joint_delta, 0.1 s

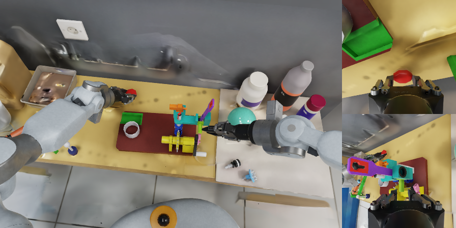R joints 69 3 -134 120 143 -18 10, 412 -203 168, 47 59 -66, -19 -66 -73, 25. L joints -11 -68 81 -55 93 -20 -9, 708 26 21, 47 -45 -76, 69 72 -1, 43. Camera 84 -4 991, 45 -10 -89, -23 -97 0

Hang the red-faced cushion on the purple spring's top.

R500500500500500500500499 L500500501500502498502457
